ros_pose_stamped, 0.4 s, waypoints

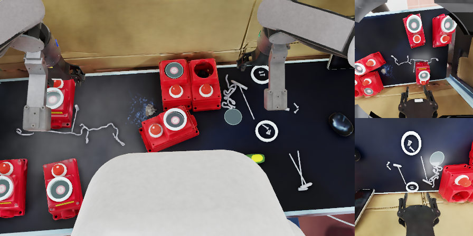R 519 -215 57, 20 -1 -98, 7 100 0, 65. L 471 233 133, 12 -1 -99, 9 100 0, 52. Camera 8 20 991, 39 -3 -92, -7 -100 0
right_pose: {position: {x: 0.5191, y: -0.2146, z: 0.0569}, orientation: {x: 0.033, y: 0.995, z: -0.003, w: 0.099}}
right_gripper: {position: 0.0646}
left_pose: {position: {x: 0.4708, y: 0.2325, z: 0.1332}, orientation: {x: 0.043, y: 0.997, z: 0.000, w: 0.060}}
left_gripper: {position: 0.0522}

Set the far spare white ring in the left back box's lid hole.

right_pose: {position: {x: 0.5240, y: -0.2281, z: 0.0489}, orientation: {x: 0.036, y: 0.994, z: -0.002, w: 0.101}}
right_gripper: {position: 0.0654}
left_pose: {position: {x: 0.4707, y: 0.2323, z: 0.1330}, orientation: {x: 0.043, y: 0.997, z: 0.000, w: 0.060}}
left_gripper: {position: 0.0523}
